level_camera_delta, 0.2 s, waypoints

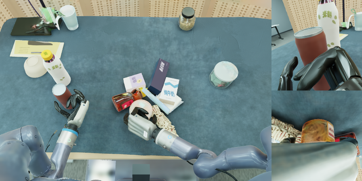R 2 827 300, 7 77 64, -99 0 11, 100, tips -17 69 140, -21 155 141, -35 75 101, -46 77 80, -64 76 77. L -303 790 366, -72 12 69, 69 21 69, 82, tips 5 75 139, 15 147 146, 28 73 101, 37 82 77, 52 86 66. Camera 872, -2 90 44, 100 2 0

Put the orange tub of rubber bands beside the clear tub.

R499500501500500500460t501510494i498488502 L500500500500500500506t500500500i500500500m500500500
